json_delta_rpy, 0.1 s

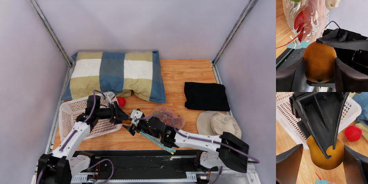R 199 91 191, 45 87 -19, 89 -44 11, 67. L 210 93 188, 19 -93 -32, 0 -33 94, 43. Camera -87 32 985, 50 0 -87, -1 -100 -1

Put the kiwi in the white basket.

{"right": {"position": {"x": -2.0, "y": -4.2, "z": 0.8}, "grip": 0.74}, "left": {"position": {"x": -2.5, "y": 0.9, "z": 0.0}, "rotation": {"roll": 0.0, "pitch": 0.7, "yaw": -0.1}, "grip": 0.27}}
